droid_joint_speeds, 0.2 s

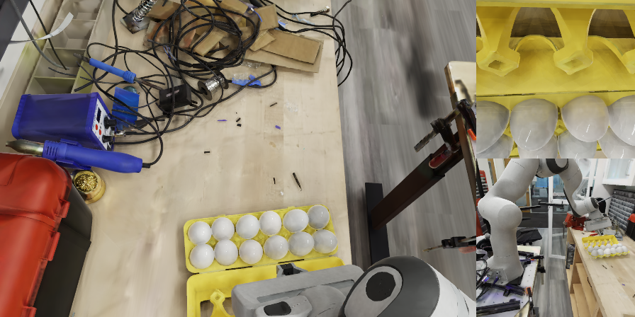R joints 44 39 -12 -97 -38 121 2, 590 270 128, 26 -60 -76, 96 25 13, 0. Camera 666 364 711, 2 -45 -89, -100 -6 1

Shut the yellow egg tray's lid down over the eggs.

[0.08, 0.22, 0.16, 0.42, 0.09, -0.30, 0.03, 1.00]
